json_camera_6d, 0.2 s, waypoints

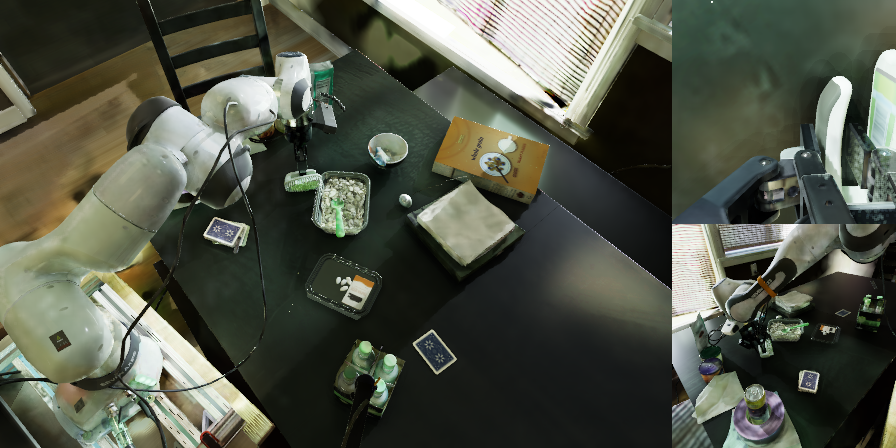R -98 -151 1355, 3 76 65, 13 64 -76, 23. Camera 1086, 0 -53 -85
{"arm": {"position": [-0.098, -0.151, 1.355], "rotation": [0.991, -0.108, 0.079, 0.131, 0.637, -0.760], "gripper": 0.023}}

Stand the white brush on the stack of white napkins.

{"arm": {"position": [-0.098, -0.152, 1.352], "rotation": [0.991, -0.111, 0.075, 0.129, 0.634, -0.762], "gripper": 0.023}}
